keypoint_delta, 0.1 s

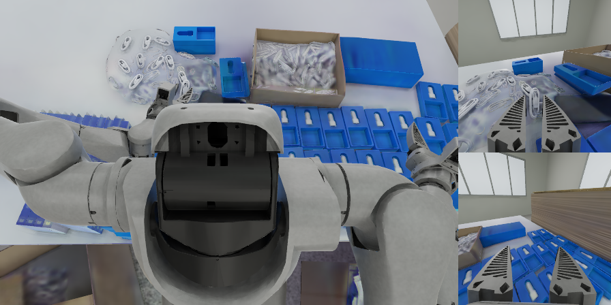R 565 651 367, 54 38 75, 81 0 -58, 119. L -155 794 644, 21 43 88, 96 9 -27, 43. Camera 810, 1 90 44, 100 -1 0

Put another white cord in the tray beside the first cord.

R500500500500500500500500500 L500505495492502501506503497
